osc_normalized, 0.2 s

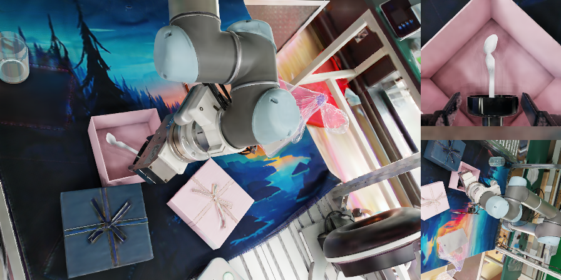R 582 -124 50, -28 -25 -93, -66 75 -1, 75. Camera 798 -377 761, -24 50 -83, 38 84 39

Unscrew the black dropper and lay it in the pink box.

[0.000, 0.002, 0.004, 0.000, 0.000, 0.000, -0.37]
